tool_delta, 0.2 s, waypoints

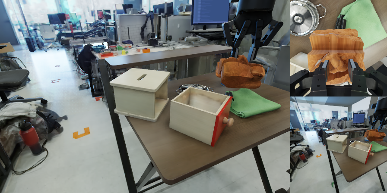R 267 106 444, 0 100 0, 97 0 -23, 30. Camera 286, -1 45 89, 100 3 0

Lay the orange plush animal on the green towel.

R546544566500500478470
